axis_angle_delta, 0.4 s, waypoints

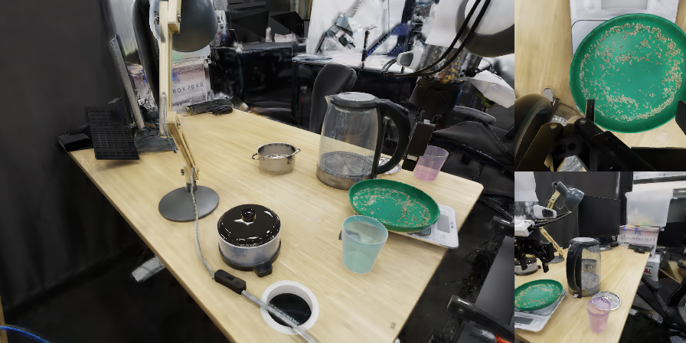R 378 -44 145, 8 2 -100, -31 95 0, 78. Camera 209 526 406, 66 -58 -49, -67 -74 -2

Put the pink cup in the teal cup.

position: -2.5 -13.4 -0.3; rotation: 0.05 -0.36 -0.93 11.8; gripper: 8.5
